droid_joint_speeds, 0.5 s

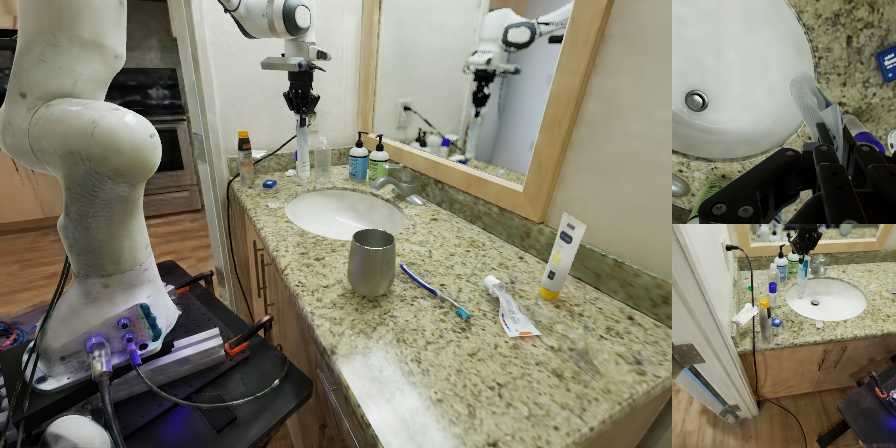R joints 18 16 1 -97 1 114 13, 605 217 233, 0 2 -100, -9 100 2, 11. Camera -96 -579 392, 66 61 -43, 68 -73 2

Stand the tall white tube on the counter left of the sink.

[0.29, 0.16, -0.09, 0.21, 0.04, -0.05, -0.07, 1.00]
